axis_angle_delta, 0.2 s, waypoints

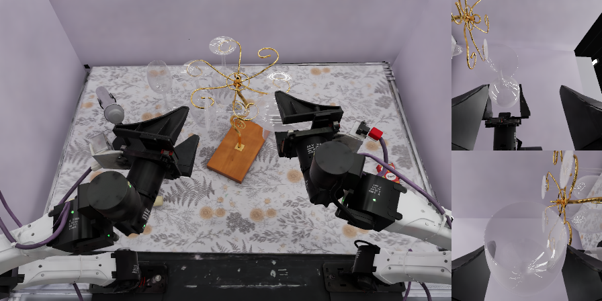R 240 -71 409, 99 11 -1, -1 -3 -100, 75. L 177 111 443, 97 -25 4, -2 10 99, 89. Camera -169 26 934, 52 2 -86, 0 -100 -3

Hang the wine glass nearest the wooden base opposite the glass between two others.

right position: -0.2 -0.2 0.5; rotation: 0.90 -0.13 -0.41 2.3; gripper: 6.1
left position: 0.2 -1.4 -2.4; rotation: 0.98 0.19 0.07 5.0; gripper: 9.0
